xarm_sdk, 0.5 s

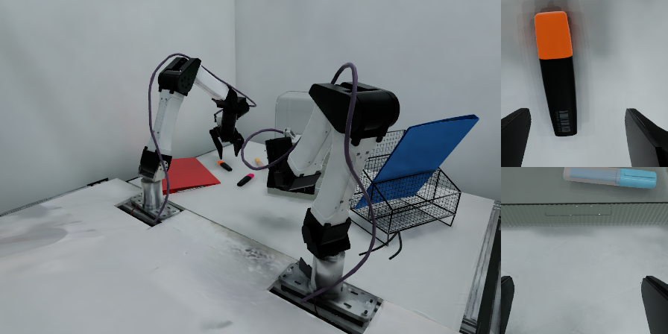R 233 -78 112, 92 29 -28, 31 -95 0, 83. L 409 353 61, 21 36 -91, 90 -42 4, 61. Camera -548 -538 516, 72 58 -37, 63 -78 0
right.set_servo_cartesian([233.3, -78.4, 112.0, 179.5, -73.9, 18.3])
right.set_gripper_position(788)
left.set_servo_cartesian([409.2, 353.2, 61.0, 177.7, -24.6, 65.8])
left.set_gripper_position(574)

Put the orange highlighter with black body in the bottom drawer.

right.set_servo_cartesian([233.4, -78.2, 111.9, 179.8, -74.0, 18.0])
right.set_gripper_position(789)
left.set_servo_cartesian([392.7, 356.1, 58.0, 181.5, -23.2, 67.5])
left.set_gripper_position(577)
